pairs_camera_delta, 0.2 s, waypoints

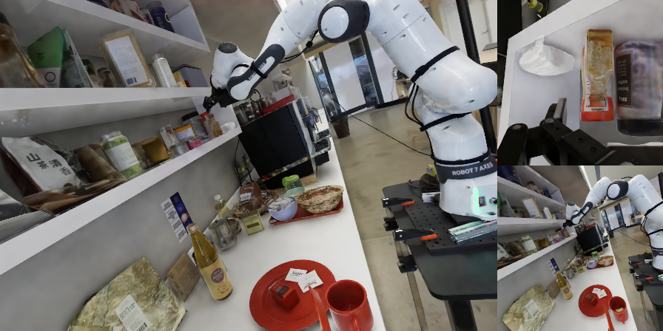R -154 -271 1154, -23 46 86, -79 42 -44, 88. Camera 531, -37 -91 -19

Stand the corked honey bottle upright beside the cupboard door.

position x=-2 y=+11 z=+18 rotation rx=-0.2 ry=+0.0 rz=-0.1 grip=-10
